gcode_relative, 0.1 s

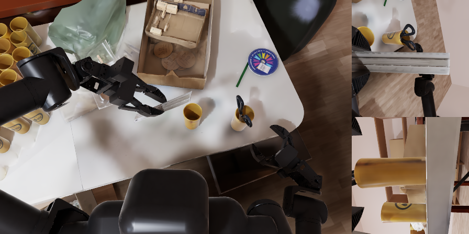R 322 -314 97, 77 64 1, -64 77 0, 94. L 354 17 310, -22 -80 -56, -97 23 6, 31. Camera 59 -22 1138, 30 -1 -95, -3 -100 0

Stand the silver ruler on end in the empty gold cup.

T1 G91 G1 X0.0 Y0.0 Z0.0 A0.0 B0.0 C0.0 S94.1
T2 G91 G1 X2.0 Y-12.3 Z3.9 A-2.0 B0.0 C-0.8 S0.0
